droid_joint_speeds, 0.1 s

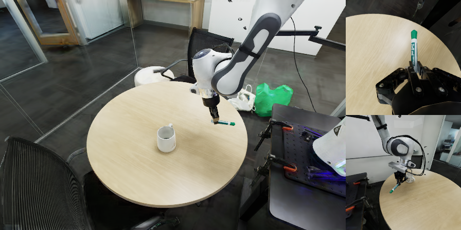R joints -14 32 8 -128 -14 142 -21, 448 -52 146, -29 -5 -95, -42 90 8, 17. Camera 404 554 741, 29 -66 -70, -92 -40 -1

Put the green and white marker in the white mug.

[-0.24, -0.11, 0.32, 0.07, 0.29, 0.06, -0.67, 1.00]
